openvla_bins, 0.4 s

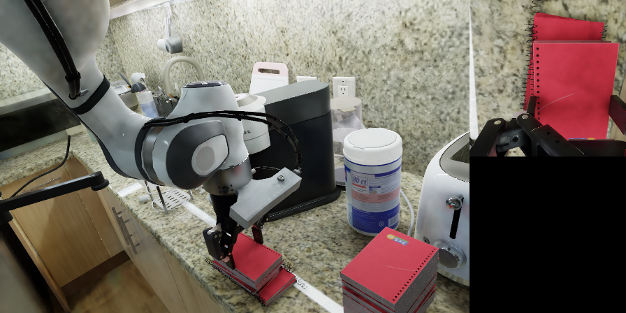R 21 191 618, 19 88 43, -71 43 -56, 76. Camera 498, -20 -88 -43

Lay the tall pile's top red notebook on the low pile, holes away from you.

125 112 120 132 143 135 255
